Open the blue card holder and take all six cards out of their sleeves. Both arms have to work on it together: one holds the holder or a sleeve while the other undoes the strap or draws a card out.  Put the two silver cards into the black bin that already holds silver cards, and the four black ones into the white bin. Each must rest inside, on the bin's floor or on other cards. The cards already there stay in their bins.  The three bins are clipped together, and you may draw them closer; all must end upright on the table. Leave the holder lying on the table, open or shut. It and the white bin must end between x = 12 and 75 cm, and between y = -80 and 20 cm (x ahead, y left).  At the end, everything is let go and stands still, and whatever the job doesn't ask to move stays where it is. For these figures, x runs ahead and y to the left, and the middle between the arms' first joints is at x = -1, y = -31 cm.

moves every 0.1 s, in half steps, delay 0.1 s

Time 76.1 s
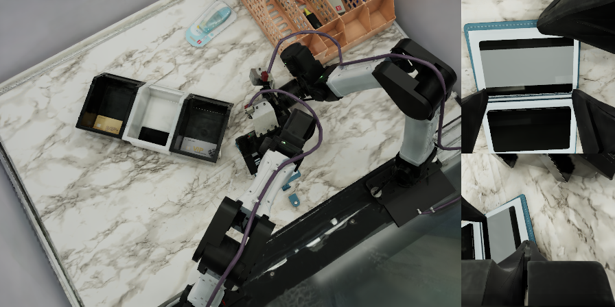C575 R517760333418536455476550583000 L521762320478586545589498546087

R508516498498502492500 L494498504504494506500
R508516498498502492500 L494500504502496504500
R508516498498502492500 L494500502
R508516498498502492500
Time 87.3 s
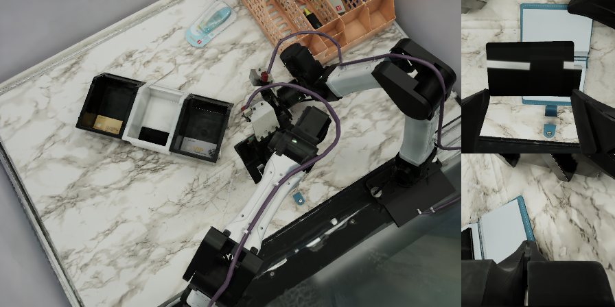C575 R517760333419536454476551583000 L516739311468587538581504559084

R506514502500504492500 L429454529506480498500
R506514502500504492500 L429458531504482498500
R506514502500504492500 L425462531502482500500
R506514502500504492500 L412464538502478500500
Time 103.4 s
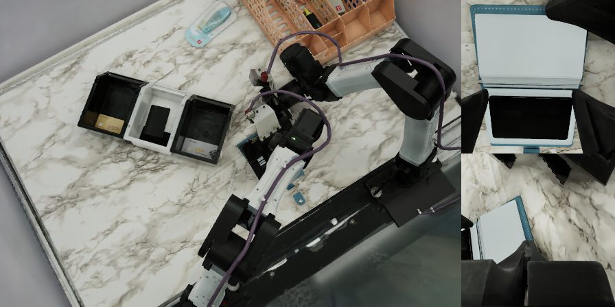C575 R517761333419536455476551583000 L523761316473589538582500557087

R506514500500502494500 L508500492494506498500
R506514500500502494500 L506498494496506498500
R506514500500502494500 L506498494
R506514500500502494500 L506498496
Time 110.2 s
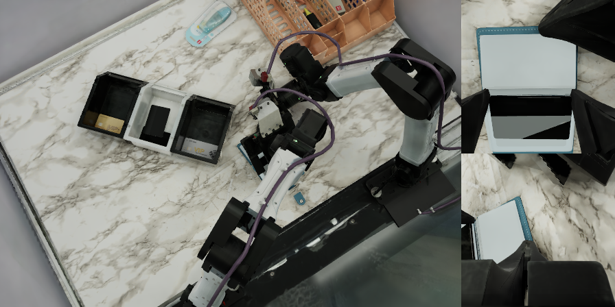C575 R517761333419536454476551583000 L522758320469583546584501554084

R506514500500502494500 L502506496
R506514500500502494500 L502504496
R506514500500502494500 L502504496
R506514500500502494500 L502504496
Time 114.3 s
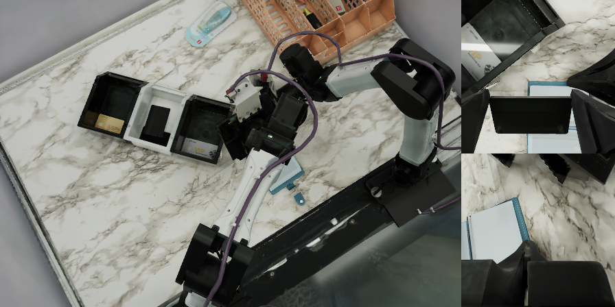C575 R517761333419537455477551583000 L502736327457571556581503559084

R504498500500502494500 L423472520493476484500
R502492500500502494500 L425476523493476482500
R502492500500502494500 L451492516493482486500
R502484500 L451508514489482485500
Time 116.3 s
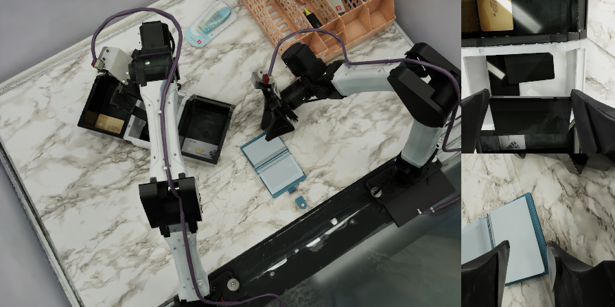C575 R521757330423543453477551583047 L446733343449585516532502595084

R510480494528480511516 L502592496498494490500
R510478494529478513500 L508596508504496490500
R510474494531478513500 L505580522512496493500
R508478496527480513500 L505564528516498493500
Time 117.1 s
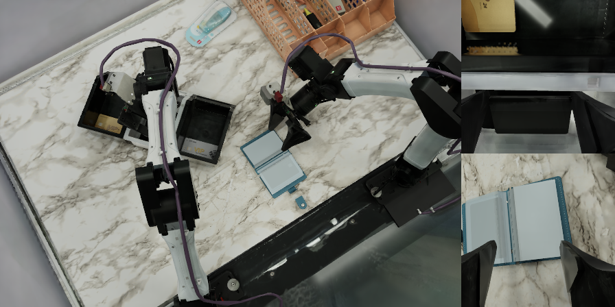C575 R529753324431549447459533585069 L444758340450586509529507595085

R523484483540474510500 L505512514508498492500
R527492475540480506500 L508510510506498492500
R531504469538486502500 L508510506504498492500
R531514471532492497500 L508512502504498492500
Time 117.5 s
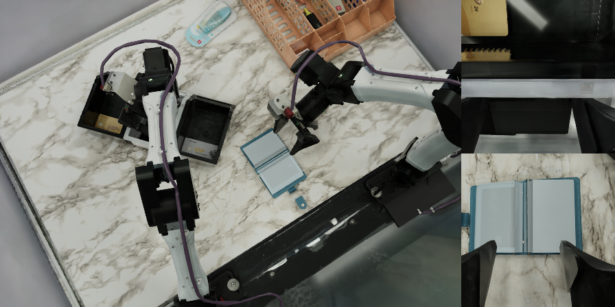C575 R533750320435556448448517583069 L444759342450586512529504596084

R525520481526496497500 L506510502502498492500
R510518496518500499500 L504508500502498494500
R506514500516502501500 L504502500
R500510504516502503500
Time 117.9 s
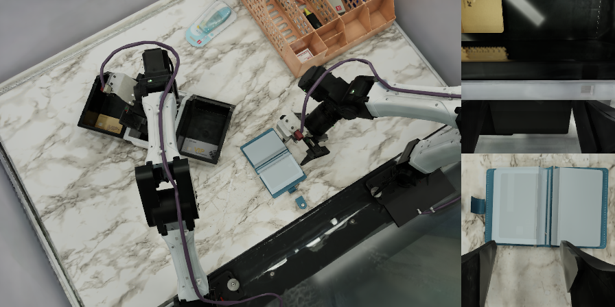C575 R539752315439563451445511583069 L445760342453587513529502596084

R498508500516502503500
R496504500514502505500
R494506502514502505500
R496506502514502505500
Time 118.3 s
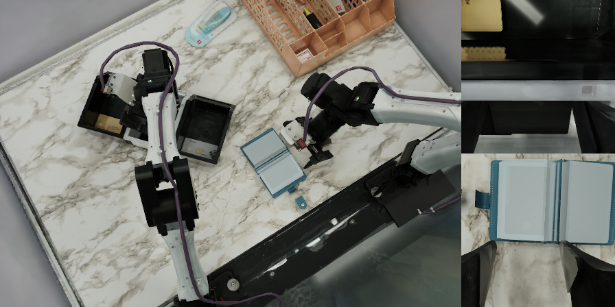C575 R541753313441566454444507583069 L445760342453587513528501596084

R492504504512502505500
R488502507510504504500
R485500511506504506500
R485502511504504506500
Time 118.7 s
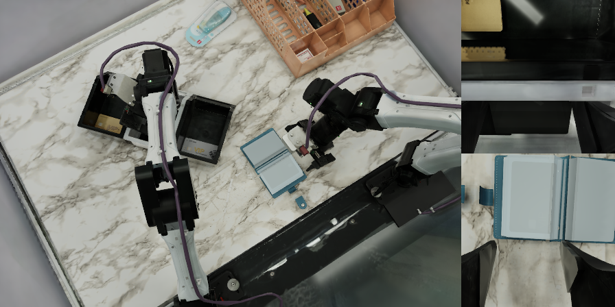C575 R542753311442569457444504582069 L445760342453587513528501596084

R485500511504504506500
R483498511504504506500
R483498511504502506500
R490500508
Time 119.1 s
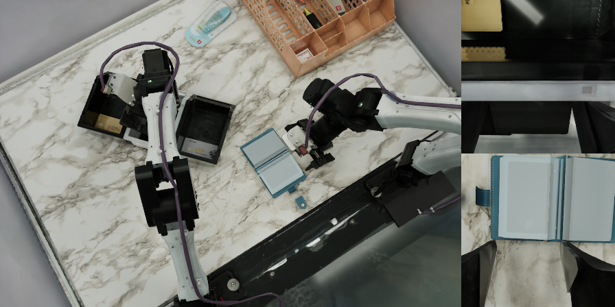C575 R541753312440568458444503583069 L445760342453587513528501596084

R494502504
R498502502
R502504500
R502506500
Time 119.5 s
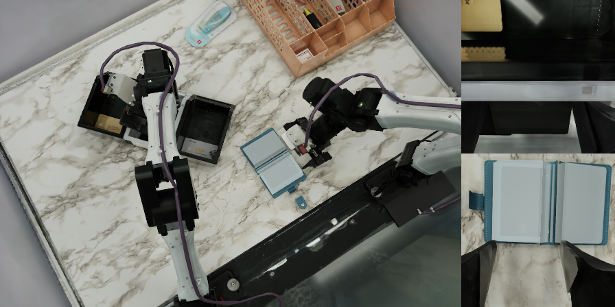C575 R540753313439567459445500583069 L445760342453587513528501596084

R504506500
R502504500
hold
hold
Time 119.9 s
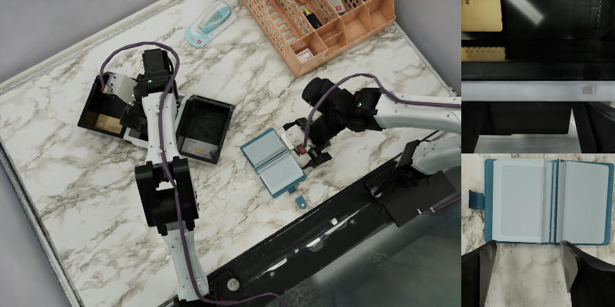C575 R540753313439568459445501583069 L445760342453587513528501596084

hold
L498498500500500500514
hold
hold
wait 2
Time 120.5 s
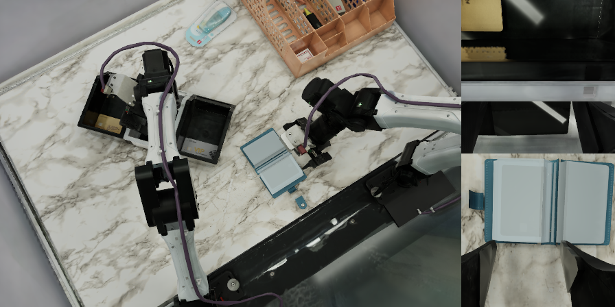C575 R540753313439568459445501583069 L445761342453588512528501596087

hold
L500468500
L498438500
L498408502
L498408508
L502402500
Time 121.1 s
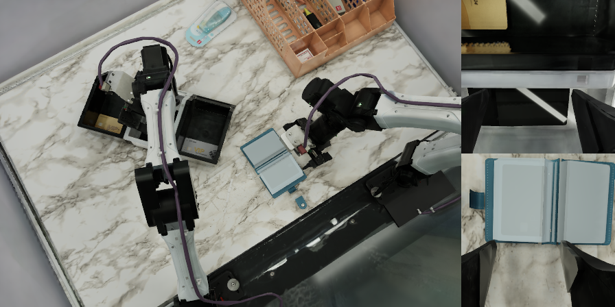C575 R540754313439568459445501583069 L445755343453588512528502596087

L507406488
L509398486
L509416486
L531444469500506504460
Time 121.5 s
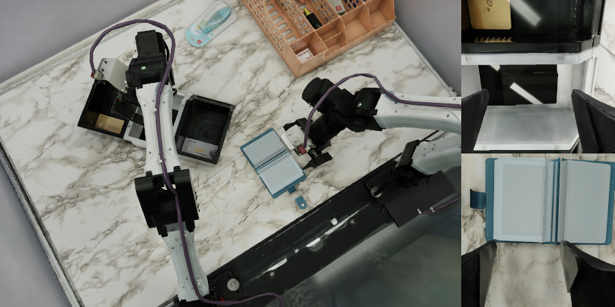C575 R540754313440568458445502583069 L445740344453587515528499596087

L556474449498512508460
L573478439501518512463
L561466475513516513489
L560468493521518515493
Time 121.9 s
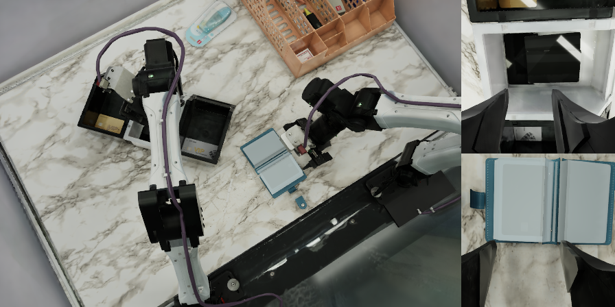C575 R540754313440568458445502583069 L452736333452587512532505594042

L556482491521516517500
L565500473515518517500
L557496485515516515500
R500504492504502502500 L560486491519516515500
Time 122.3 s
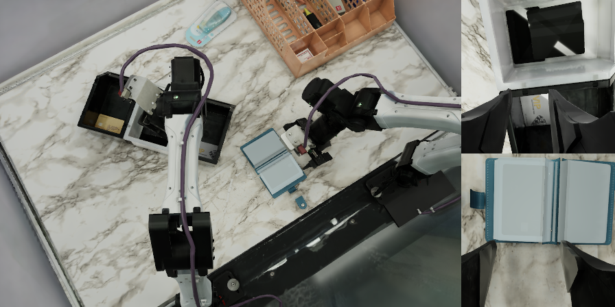C575 R540754313440568458445502583069 L461734326449583521541502591038

R501510486508502506500 L559486487521514515500
R503516480512504509500 L565492473519514517500
R503514480512504509500 L557492481517512513500
R496508492510506508500 L557490483517512513500
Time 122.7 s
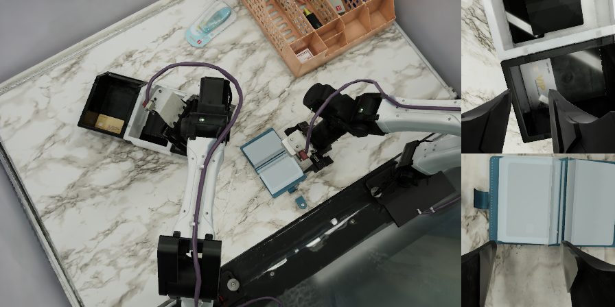C575 R541756310440569459444499583069 L471733320446579531550500587038

R490506502508508508500 L557494481517512515500
R492510502506508506500 L568500467517514517500
R496512498504506504500 L559498477515512513500
R498508498 L557498477517510513500
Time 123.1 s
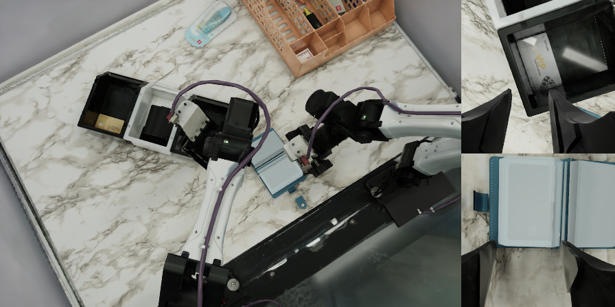C575 R541757309438568462445496583069 L481733314445574540558499582038

R498504500 L555500475517510513500
L564508461517512517500
R500504498 L557506471515512513500
R502504498 L553506470517510515500
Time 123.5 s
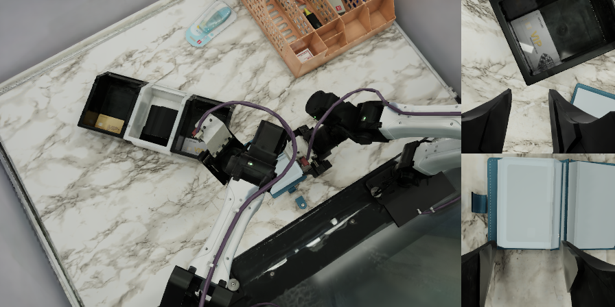C575 R540757310437568463446495584069 L491733307446568549565498576038

L550510466517510515500
L558516457517512517500
R496494502 L552514464513512515500
R496496502 L548514464515510515500
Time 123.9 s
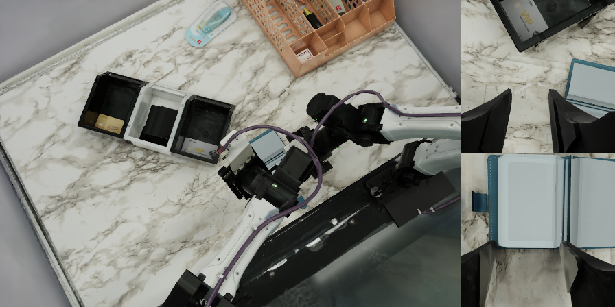C575 R541758309436568464447495584069 L501735301447562558572497569038

L544518460515510519500
L550526448513512523500
L542524456509512520500
L538530458509510522500
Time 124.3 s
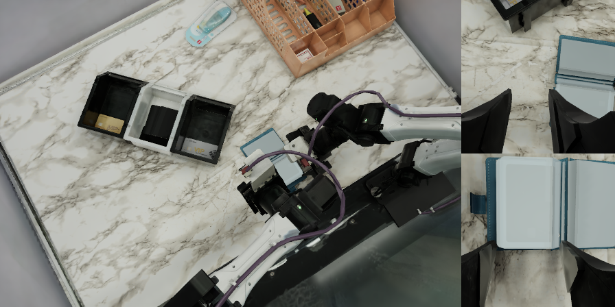C575 R540758310436568465447494585069 L511737294451556567578495562038

L538532456511510525500
L550536450513514527500
L540530460511512523500
L539532482509506518500
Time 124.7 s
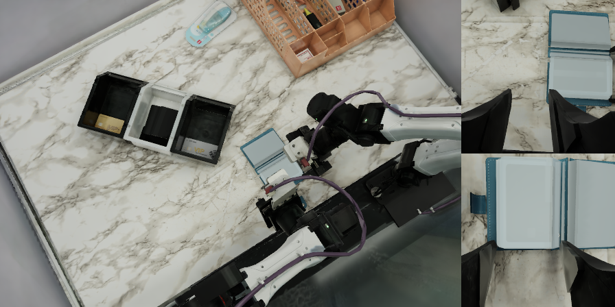C575 R540758310436568465447494585069 L520742287453550573583498556038

L542532502509502512500
L542530508507502512500
L545534514508504510500
L543528518506504508500
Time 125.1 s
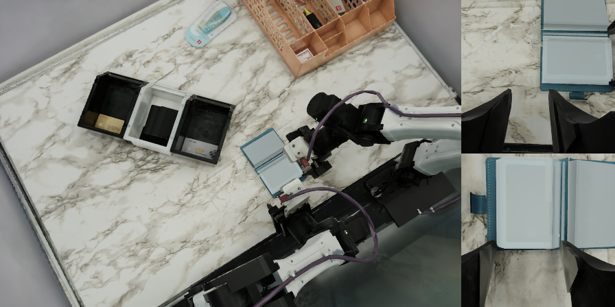C575 R540758310436568465447494585069 L525747286451546574583500555038

L543526522506504506500
L535522520506504504500
L529520517506504504500
L527518515506504506500
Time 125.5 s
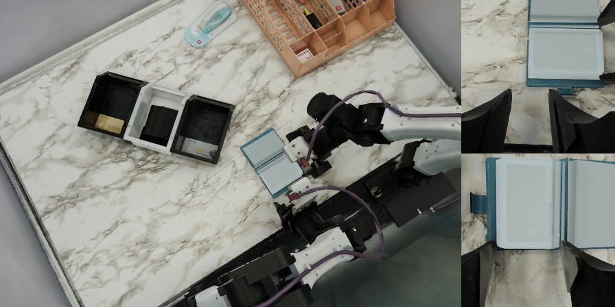C575 R540758310436568465447494585069 L529751288451546574584500555038

L529520517504502506500
L527520515504502508500
L525518515504502506500
L521518513504504506500
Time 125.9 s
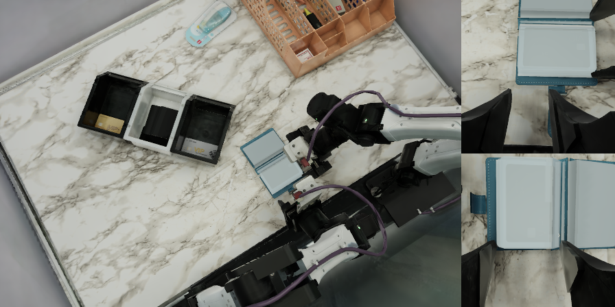C575 R540758310436568465447494585069 L532753289451545575584500555038

L521518513504502506500
L519516513504504506500
L518514511504504506500
L512510509504504508500
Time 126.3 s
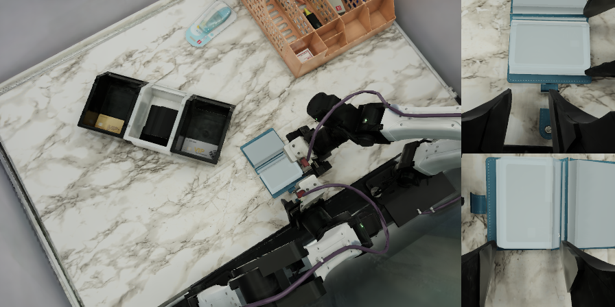C575 R541758309436568464447494585069 L534755290452545575584499555038

L508508506504504508500
L508508506502504508500
L508508506502502508500
L506506504502502508500
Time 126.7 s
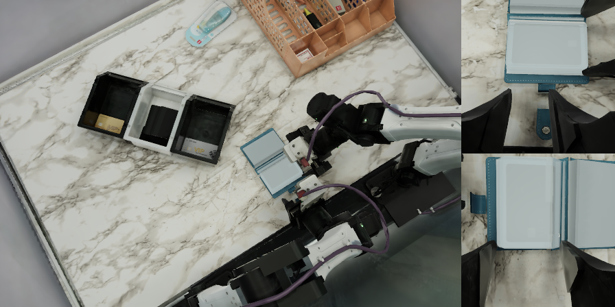C575 R541758309436568464447494585069 L535755290452545575584499555038

L504502502502502506500
hold
L496496498
L496498496
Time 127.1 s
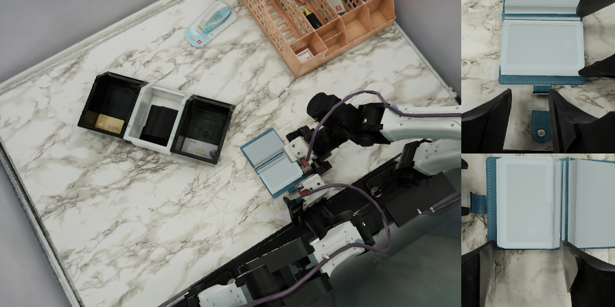C575 R541758309436568464447494585069 L536756292451543576584500554038

L498498496
L498498496
hold
hold
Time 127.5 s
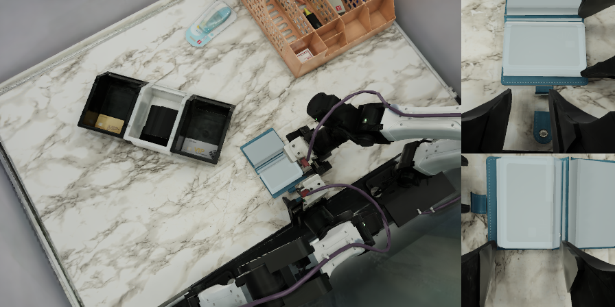C575 R541758309436568464447494585069 L535756291451543576584501554038

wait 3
R500506500
R500512500
R500512500
R498508500
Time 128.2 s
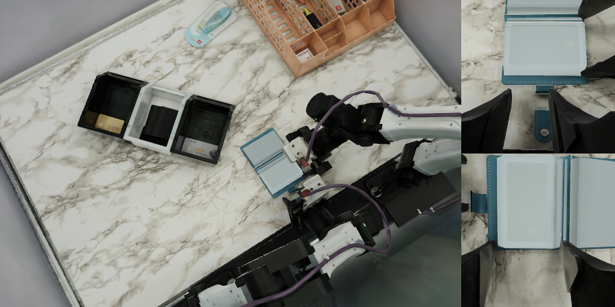C575 R541759309437569464447495585069 L535756291451542576584501554038

hold
hold
R500504500500498502476
R500504500500498502476
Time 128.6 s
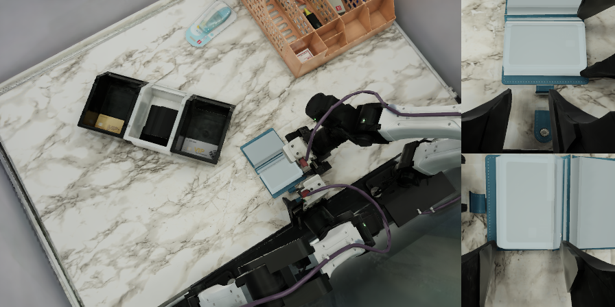C575 R541759309437568464447495585066 L535756291451542576584501554038

R500504498500498502483
R502504500500498502489
R502504500500500502489
R502504500500500500489
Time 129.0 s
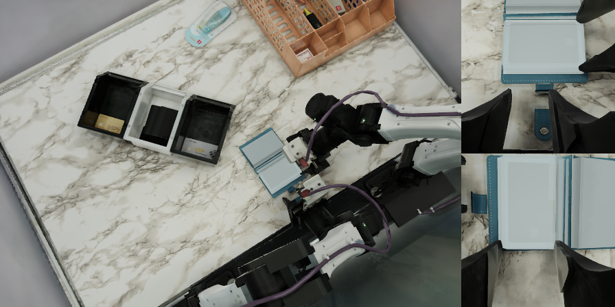C575 R540759309436568464446495584057 L535756291451542576584501554038

R502504498
R504504500
R502500502492500494490
R500496504484500489490
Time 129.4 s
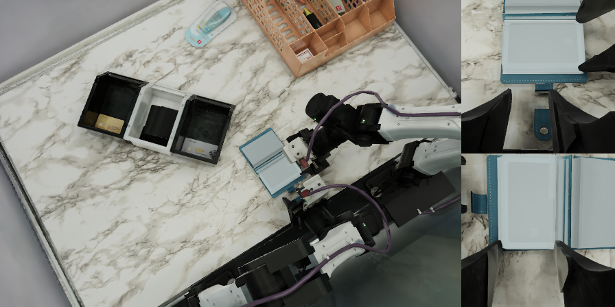C575 R540759309436568463446494584057 L535756291451542576584501554038

R498492504473500481490
R496484506465498474490
R496480508461498472490
R498478508459498472490
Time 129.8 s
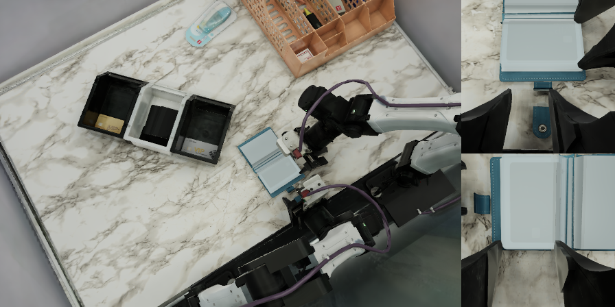C575 R539758310442567455446510584057 L535756291451542576584501554038

R500478508459498472490
R500476510459498472490
R497476512459498472490
R497478514461498474490
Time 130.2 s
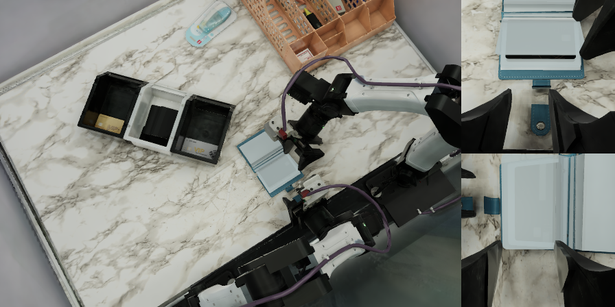C575 R538756311451563440450536579057 L535756291451543576584501554038

R497478514463498474490 L493506518
R497480516465498476490 L487508531
R497482512475498483490 L484508533
R500486510486498491490 L480506535
